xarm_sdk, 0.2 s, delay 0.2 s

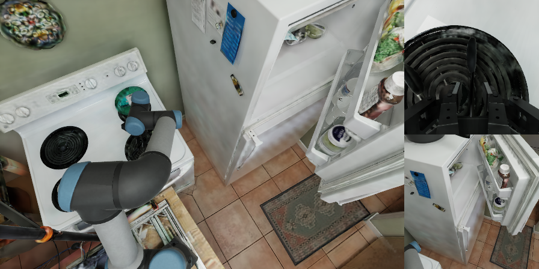R 262 512 40, -37 -7 -92, -20 98 0, 29. Camera 158 -15 1074, 31 28 -91, 68 -74 0
arm.set_servo_cartesian([262.3, 512.1, 40.1, 179.8, -22.3, -168.4])
arm.set_gripper_position(291)

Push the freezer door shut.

arm.set_servo_cartesian([262.8, 511.1, 77.0, 179.8, -22.3, -168.4])
arm.set_gripper_position(302)
